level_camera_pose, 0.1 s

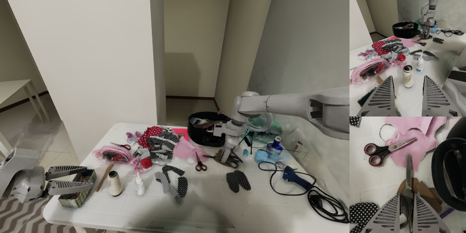R 281 596 577, -8 100 2, 27 0 96, 33. L -317 445 332, 63 57 52, 64 0 -77, 79. Base. Camera 616, 1 50 87, 100 -1 0
R570649394492600502527500596033 L421611333563557552564500423079 B500500500

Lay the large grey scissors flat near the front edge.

R570648394492600502527500596000 L421611333563557552564500423080
